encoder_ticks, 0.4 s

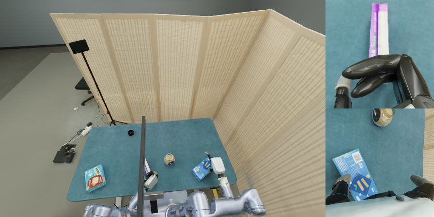R joints -2 -63 3 -94 -95 95 -2, 300 -400 236, 50 36 -79, 83 7 55, 104, tips 1 72 132, -8 165 132, -17 81 89, -32 82 77, -48 77 69. L joints -15 -114 -5 -92 94 53 123, 295 45 72, 62 20 -76, 38 -92 7, 72, tips 14 81 130, 28 145 142, 39 79 103, 47 80 80, 66 76 77. Camera -76 -56 1246, 69 -4 -73, -7 -100 -2
2029,1328,2078,978,968,3125,2026,104,1,72,132,-8,165,132,-17,81,89,-32,82,77,-48,77,69,1882,752,1988,998,3120,2647,3442,72,14,81,130,28,145,142,39,79,103,47,80,80,66,76,77

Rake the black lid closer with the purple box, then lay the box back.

2029,1328,2078,978,968,3125,2026,104,1,72,132,-8,165,132,-17,81,89,-32,82,77,-48,77,69,1869,714,2005,1102,3156,2671,3376,28,11,89,122,30,133,142,39,79,103,47,80,80,66,76,77
